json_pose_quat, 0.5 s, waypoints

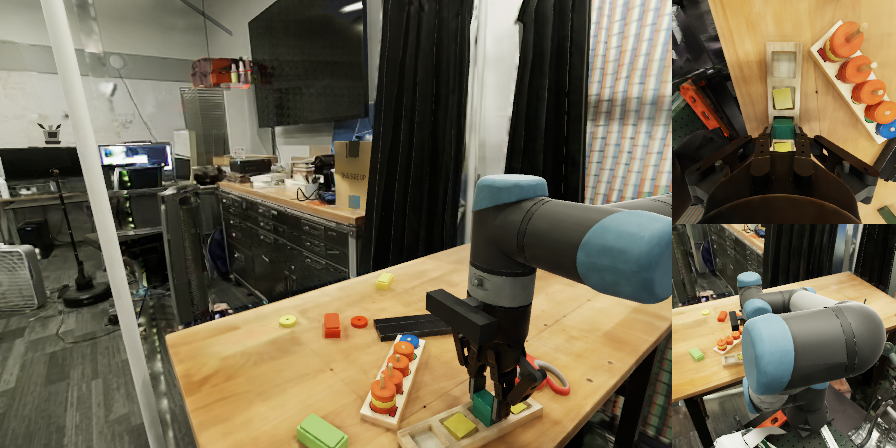R 267 53 41, 0 0 -100, 95 -31 0, 30. Camera 105 467 393, 73 -64 -24, -66 -75 -3
{"arm": {"position": [0.267, 0.053, 0.041], "rotation": [0.001, 0.809, 0.588, -0.001], "gripper": 0.030}}

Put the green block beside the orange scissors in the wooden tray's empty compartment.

{"arm": {"gripper": 0.046}}
